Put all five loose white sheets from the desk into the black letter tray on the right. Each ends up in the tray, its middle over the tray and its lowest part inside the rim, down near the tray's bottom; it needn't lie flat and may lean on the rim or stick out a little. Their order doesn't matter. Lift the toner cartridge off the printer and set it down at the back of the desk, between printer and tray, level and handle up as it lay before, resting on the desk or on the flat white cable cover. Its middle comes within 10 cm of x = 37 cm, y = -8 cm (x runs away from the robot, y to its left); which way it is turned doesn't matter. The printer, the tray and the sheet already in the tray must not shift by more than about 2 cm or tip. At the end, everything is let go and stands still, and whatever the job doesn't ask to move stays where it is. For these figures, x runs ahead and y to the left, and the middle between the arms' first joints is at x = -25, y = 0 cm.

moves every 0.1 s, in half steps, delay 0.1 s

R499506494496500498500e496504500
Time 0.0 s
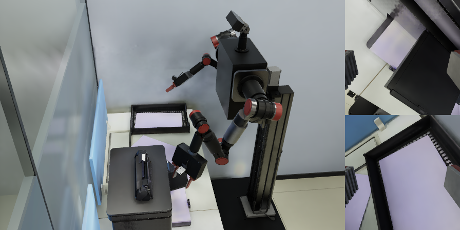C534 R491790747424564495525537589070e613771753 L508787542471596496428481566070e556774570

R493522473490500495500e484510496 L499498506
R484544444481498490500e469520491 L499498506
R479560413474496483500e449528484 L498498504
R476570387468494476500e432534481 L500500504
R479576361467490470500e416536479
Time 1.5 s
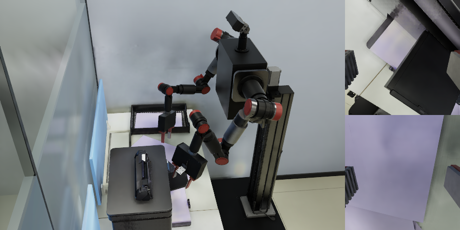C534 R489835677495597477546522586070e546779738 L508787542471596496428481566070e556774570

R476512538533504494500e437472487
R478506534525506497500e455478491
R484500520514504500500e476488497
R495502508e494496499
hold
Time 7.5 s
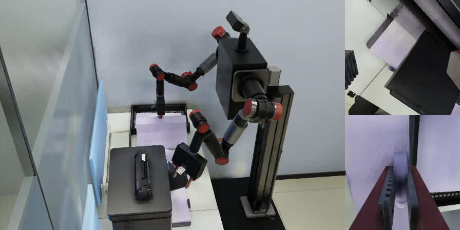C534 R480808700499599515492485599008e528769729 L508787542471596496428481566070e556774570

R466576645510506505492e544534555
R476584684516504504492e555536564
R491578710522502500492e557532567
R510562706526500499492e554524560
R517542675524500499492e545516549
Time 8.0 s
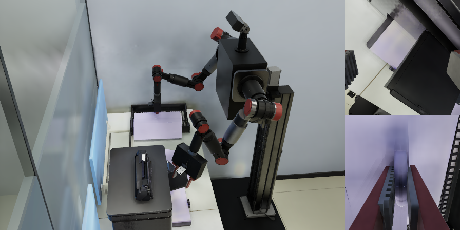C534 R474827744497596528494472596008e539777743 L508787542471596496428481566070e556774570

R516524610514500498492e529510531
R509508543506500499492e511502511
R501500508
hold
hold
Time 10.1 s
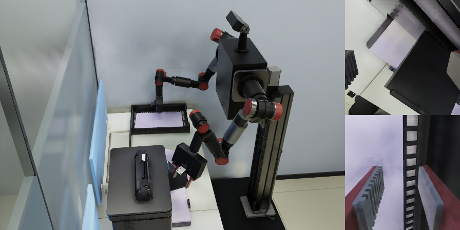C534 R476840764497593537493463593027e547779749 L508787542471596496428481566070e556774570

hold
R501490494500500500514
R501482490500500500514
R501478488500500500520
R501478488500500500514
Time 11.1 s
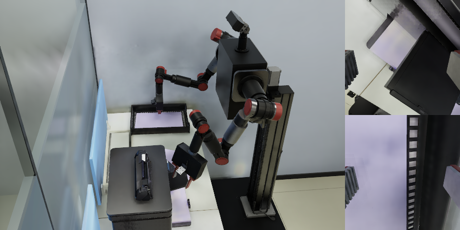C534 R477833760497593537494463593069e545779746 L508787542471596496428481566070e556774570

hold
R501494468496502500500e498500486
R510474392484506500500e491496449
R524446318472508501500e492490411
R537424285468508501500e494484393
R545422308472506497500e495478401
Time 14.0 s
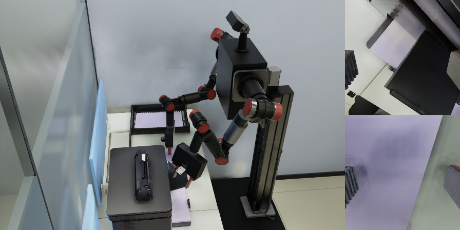C534 R496842663500600500508500600069e552770705 L508787542471596496428481566070e556774570

R500514496
R500514498
R500510500
R500510500
R500512498
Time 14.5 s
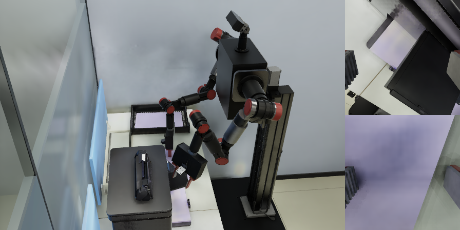C534 R496846663500600500507500600069e552770705 L508787542471596496428481566070e556774570

R500510500
R500504500500502500460
R500502500500502500460
R500500502500500500460
R504502504500498498460
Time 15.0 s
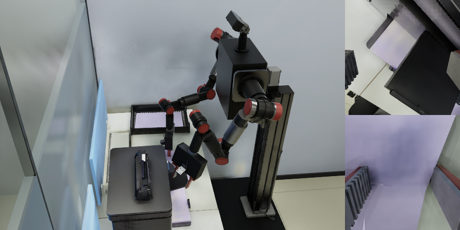C534 R495846662500600499508501600043e551770705 L508787542471596496428481566070e556774570

R502502502500500498463
R502502502500500500474
R502502502502500500484
R502502502502500500489
R500500502500500500490
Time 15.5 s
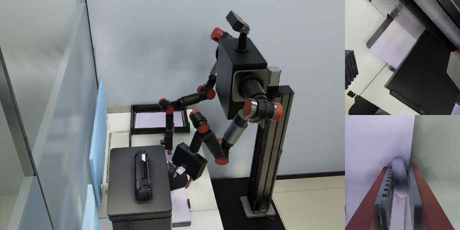C534 R495846662500600499507501600011e551770705 L508787542471596496428481566070e556774570

R502500502500502500490
R502490500
R500478500
R500474500500500500491
R498474498500498500492
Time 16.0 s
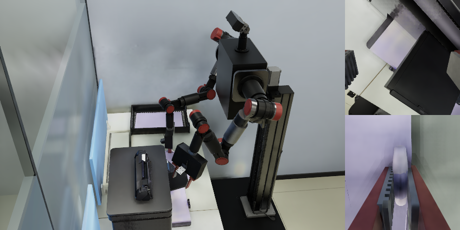C534 R495844663500600500509500600009e552770705 L508787542471596496428481566070e556774570

R498486498500498500492
hold
hold
hold
R493490513e497502506
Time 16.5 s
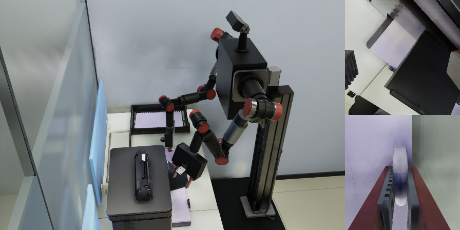C534 R495842663501600500508500600009e551770705 L508787542471596496428481566070e556774570

R470470551506496501492e484504516
R449444595512490501492e468506531
R440420624514488502492e457508544
R445404639514490502492e452506551
R461398635512490501492e452504551
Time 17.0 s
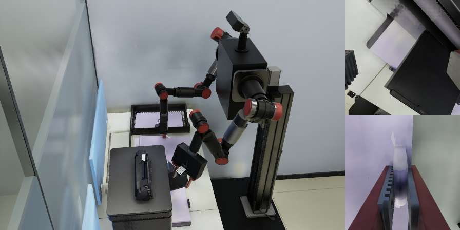C534 R485828684500600508499492600009e544771711 L508787542471596496428481566070e556774570

R479404620510490499492e457500548
R490424589506494499492e464498538
R496452554504498500492e477498524
R498482520e491498509
R498498502
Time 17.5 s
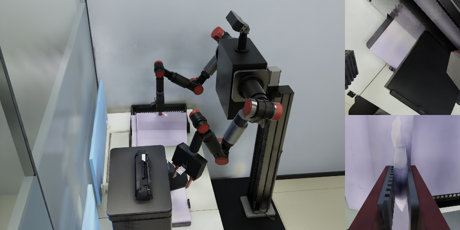C534 R480808708499599515493485599009e535771721 L508787542471596496428481566070e556774570

hold
hold
hold
R493518529502500500492e504508517
R479560604510500501492e514524556
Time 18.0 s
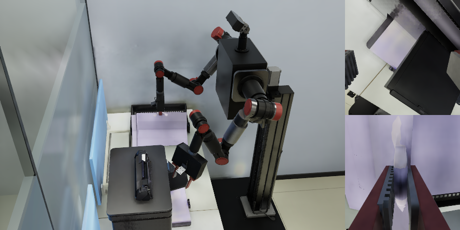C534 R480809709499599515493485599009e536772724 L508787542471596496428481566070e556774570

R473598688522502502492e530536598
R484606740528502501492e541536619
R499584735528500501492e544524613
R507548662520500500492e532512576
R505518565508500499492e511504529
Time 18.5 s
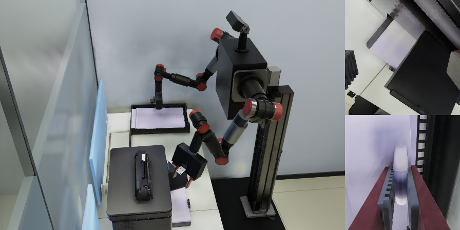C534 R476830759498594534493465594009e544778746 L508787542471596496428481566070e556774570

R501504512
hold
hold
hold
hold
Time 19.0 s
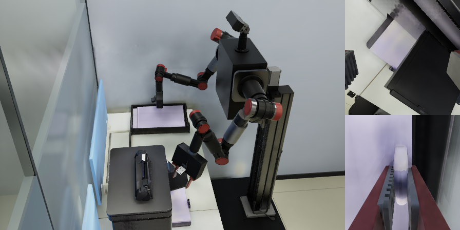C534 R477832764498593536493464593009e545779749 L508787542471596496428481566070e556774570

R500512500
R500524500
R500524500
R500524500
R500522502
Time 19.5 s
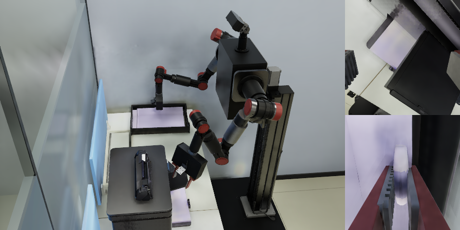C534 R476836764498593536493464593009e546779749 L508787542471596496428481566070e556774570

R502520500
R502518500
R500510500
R500502500500500500520
R500500500500500500520
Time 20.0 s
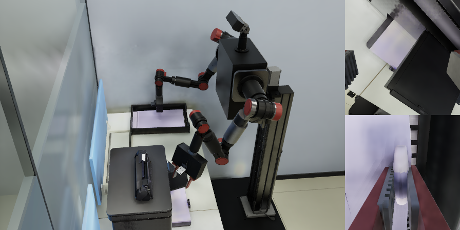C534 R476840764498593536493464593011e547779749 L508787542471596496428481566070e556774570

R500500500500500500513
hold
hold
hold
hold
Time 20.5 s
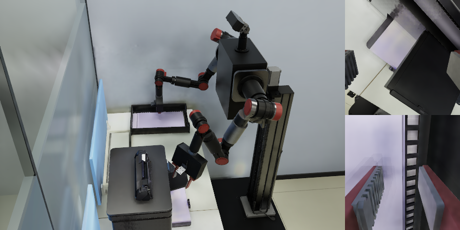C534 R476840764498593536493464593028e547779749 L508787542471596496428481566070e556774570

R501492494500500500514
R501482490500500500514
R501478488500500500520
R501478488500500500514
R499478490500500500520
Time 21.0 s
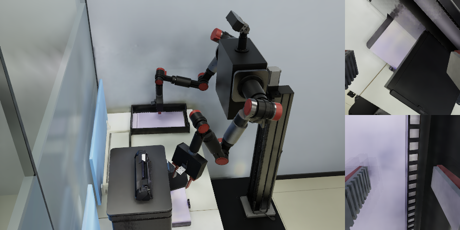C534 R477837762498593536493464593052e546779748 L508787542471596496428481566070e556774570

R499478490500500500514
R501488494500500500506
hold
hold
hold
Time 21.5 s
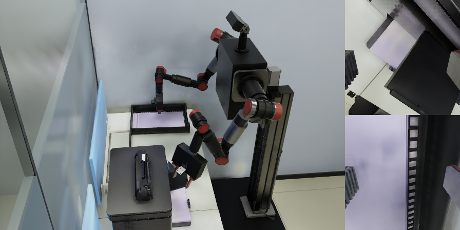C534 R477833760498593536493464593069e545779747 L508787542471596496428481566070e556774570

R501488492e496500496
R503456476496502500500e489496491
R509422457492502499500e477492485
R516402445488500501500e474490481
R524402444488500501500e474488479
R525420452490500499500e476490483
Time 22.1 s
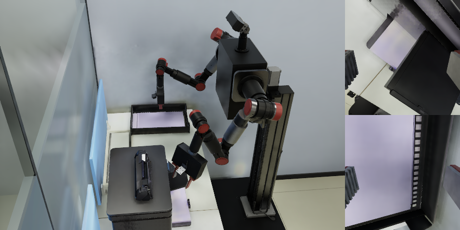C534 R480816751498595530494470595069e541777744 L508787542471596496428481566070e556774570

R518448468492498499500e483492490
R507482489e496498498
hold
hold
hold
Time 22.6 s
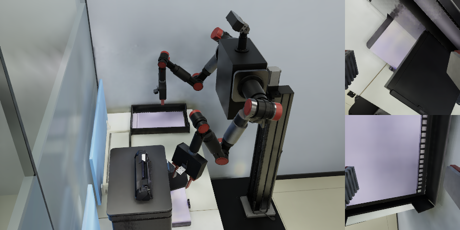C534 R482807746498597526493474596069e538776742 L508787542471596496428481566070e555774570

hold
L492488497500504502500e488494499
L477460493499514508500e458478493
L461430490498526516500e431458490
L453406491498534522500e413440488
L458402495496536522500e415434487
L464410496496530522500e429436490
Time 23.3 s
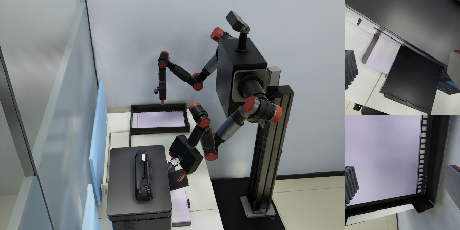C534 R482807746498597526493474596069e538776742 L500771541460592502447475581070e542766569

L478442500498520516500e454456495
L492476501499508506500e482482498
L498496500
hold
hold
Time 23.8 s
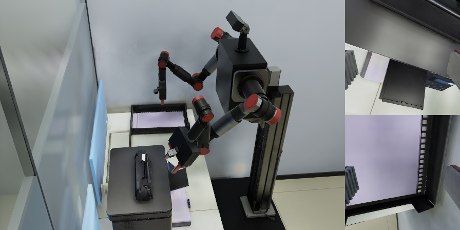C534 R482807746498597526493474596069e538776742 L496761541453588506460472587070e533757567

hold
L496498498498502500500e498498498
L486496496494512499500e495496489
L472492495488528499500e492494479
L461490492482540498500e489490469
L453490491478550498500e488488462
L449490490478558498500e485484454
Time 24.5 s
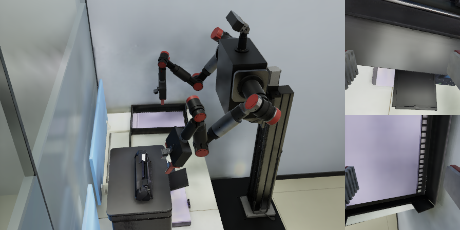C534 R482807746498597526493474596069e538776742 L490760539456590508482482597070e531755562

L447492492478566498500e484480448
L446494494480570496500e484474444
L450496495484572496500e484470440
L458496495490574497500e487466436
L466498496496572496500e489462434
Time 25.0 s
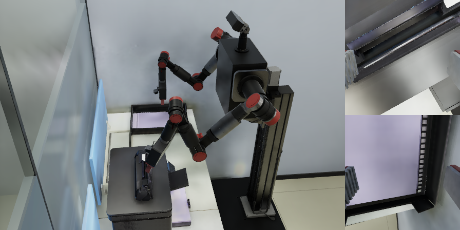C534 R482807746498597526493474596069e538776742 L476759538468593518546499589070e527749547

L472498497502570498500e491460437
L480494496508566501500e495460437
L488490497514558502500e499460439
L492486497518550504500e502460444
L498484498521544506500e503464450
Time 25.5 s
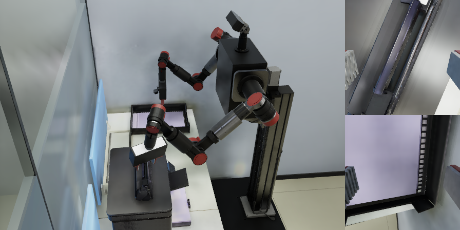C534 R482807746498597526493474596069e538776742 L470758538485591539590496544070e526739531

L501482494521536508500e507468456
L500478496521530510500e506472462
L500480498517522510500e505476470
L500484498513514507500e504484478
L500490498508508505500e503490488
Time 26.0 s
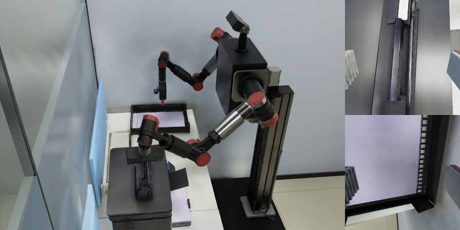C534 R482807746498597526493474596069e538776742 L470753537492581558599499515070e527731521

L500496498e500494496
hold
hold
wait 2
L497508508500500500485
L495518513500500500485
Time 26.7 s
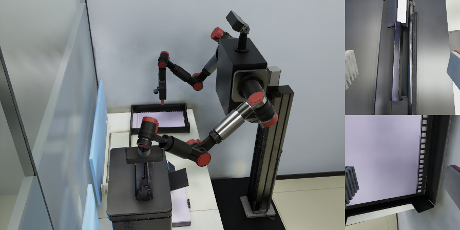C534 R482807746498597526493474596069e538776742 L470752537492580560599500513066e527731520

L494524515500500500493
L494524515
L495518511
L495518513500502500485
L494522515500502500485
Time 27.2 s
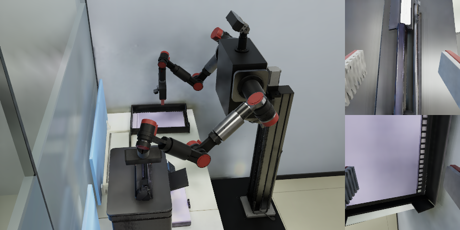C534 R482807746498597526493474596069e538776742 L469757540492580560599501512053e528734522

L494522515500500498493
L494522515
L497518512
L499518508500500500492
L499516506500500500492
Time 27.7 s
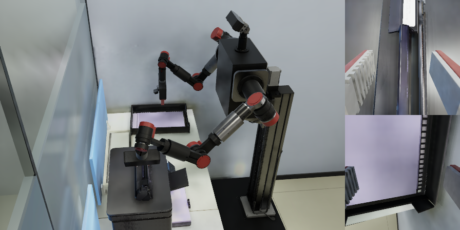C534 R482807746498597526493474596069e538776742 L467762544493580560599500512040e528737524

L499518506500500500489
L499518506500500500492
L500512504500500500468
L500504500500500500470
L500500500500500500480
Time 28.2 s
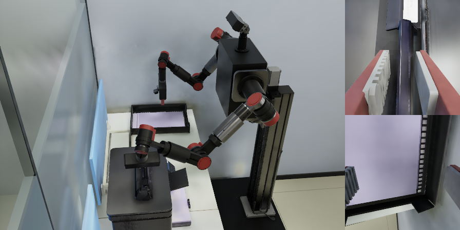C534 R482807746498597526493474596069e538776742 L467766545493580560599500512014e529739525

L500500500500500500491
L500500500500500500491
L500500500500500500491
L500492500
L500484500
L500478502
L500472504
L499472506
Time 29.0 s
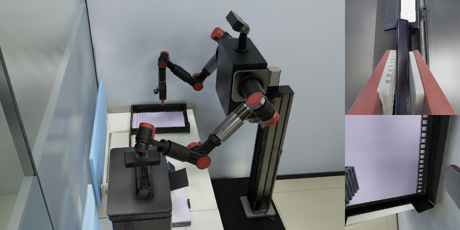C534 R482807746498597526493474596069e538776742 L468764545494580559599499512009e528738525

L499476506
L499476506
L497474506
L497472506
L499470506
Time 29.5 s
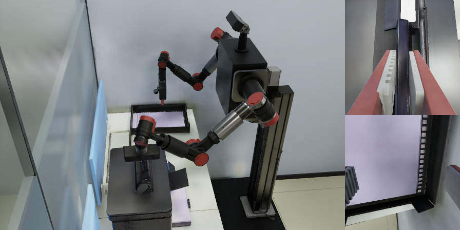C534 R482807746498597526493474596069e538776742 L467757547494580560599499512009e526735525

L499478506
L500490502
hold
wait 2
L495500510e498498504
L481504528498496498491e493498511
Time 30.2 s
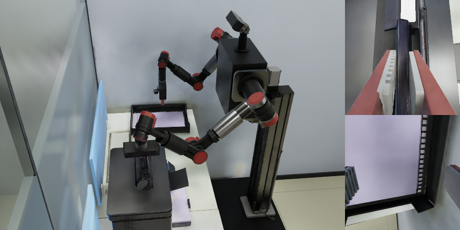C534 R482807746498597526493474596069e538776742 L467754548494580560599499512009e524733526

L464506556494490495491e487498523
L453508583492488495491e484498533
L446510607492486497491e481498542
L444508629494484499491e478498550
L448506647496484500491e478496556
